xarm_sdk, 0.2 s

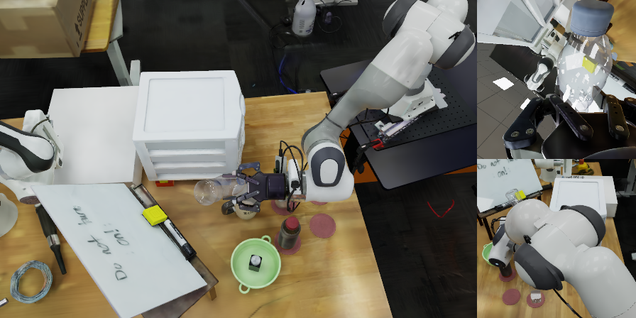R 765 250 286, 94 -33 -2, 24 74 -62, 55. Camera 888 728 1255, -16 -49 -86, -95 32 0
arm.set_servo_cartesian([765.5, 249.6, 286.1, -91.7, 51.4, -110.4])
arm.set_gripper_position(563)

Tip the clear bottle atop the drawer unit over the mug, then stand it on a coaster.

arm.set_servo_cartesian([764.6, 249.4, 288.6, -91.9, 50.8, -110.5])
arm.set_gripper_position(148)
